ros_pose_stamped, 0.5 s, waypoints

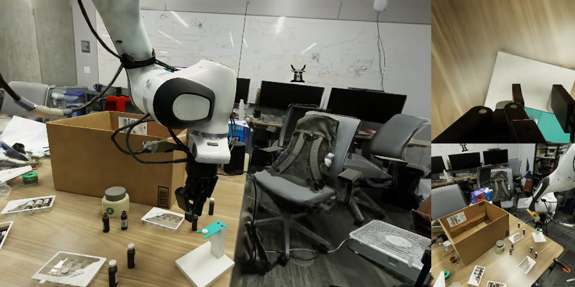R 467 -183 141, 2 10 -100, 94 -34 -2, 26. Camera 27 -302 449, 95 17 -27, 20 -97 9
pose: {position: {x: 0.4665, y: -0.1834, z: 0.1414}, orientation: {x: -0.819, y: -0.571, z: -0.035, w: 0.034}}
gripper: {position: 0.0262}

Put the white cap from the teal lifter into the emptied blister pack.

pose: {position: {x: 0.4524, y: -0.2184, z: 0.1470}, orientation: {x: -0.823, y: -0.565, z: 0.056, w: -0.038}}
gripper: {position: 0.0270}
